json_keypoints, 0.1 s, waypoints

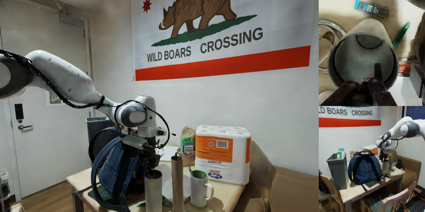R 690 -138 189, -1 -3 -100, 5 100 -3, 38. Camera 220 -627 567, 74 66 -11, 66 -75 -2
{"arm": {"points": [691.3, -135.2, 309.4, 688.6, -167.2, 190.2, 691.7, -109.2, 188.7]}}

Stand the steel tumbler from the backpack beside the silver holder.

{"arm": {"points": [687.7, -134.8, 374.5, 685.4, -174.5, 255.5, 690.0, -101.3, 253.6]}}
